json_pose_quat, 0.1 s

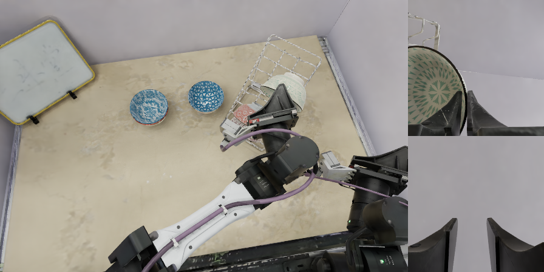R 234 -451 234, 81 -58 -10, 26 20 94, 31. L 409 -221 270, 100 1 -3, 3 15 99, 5. Camera 143 -16 738, 36 -4 -93, -15 -99 -1
{"right": {"position": [0.234, -0.451, 0.234], "rotation": [0.639, 0.596, 0.440, 0.208], "gripper": 0.031}, "left": {"position": [0.409, -0.221, 0.270], "rotation": [0.525, 0.464, 0.547, 0.458], "gripper": 0.005}}

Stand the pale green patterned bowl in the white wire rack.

{"right": {"gripper": 0.032}, "left": {"position": [0.408, -0.218, 0.281], "rotation": [0.542, 0.432, 0.562, 0.451], "gripper": 0.000}}
